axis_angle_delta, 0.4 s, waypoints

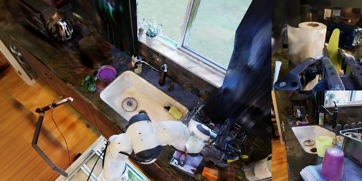R 494 -534 281, 18 -98 -12, -98 -19 5, 21. Camera -128 -277 1429, 40 36 -84, 67 -74 0

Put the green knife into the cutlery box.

position: 3.2 -0.3 1.7; rotation: -0.32 -0.71 0.62 3.9; gripper: 0.0
